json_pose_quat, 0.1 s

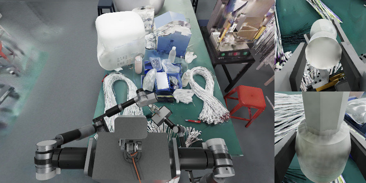R 476 -146 106, 78 49 -38, 61 -72 32, 43. L 465 -123 172, 17 -30 -94, 18 -93 33, 30. Camera -147 -21 1301, 55 0 -84, 1 -100 0
{"right": {"position": [0.476, -0.146, 0.106], "rotation": [0.058, -0.745, -0.370, -0.552], "gripper": 0.043}, "left": {"position": [0.465, -0.123, 0.172], "rotation": [0.160, 0.979, 0.103, 0.070], "gripper": 0.030}}

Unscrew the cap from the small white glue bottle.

{"right": {"position": [0.476, -0.160, 0.104], "rotation": [0.063, -0.747, -0.367, -0.551], "gripper": 0.032}, "left": {"position": [0.464, -0.133, 0.172], "rotation": [0.173, 0.978, 0.099, 0.069], "gripper": 0.024}}
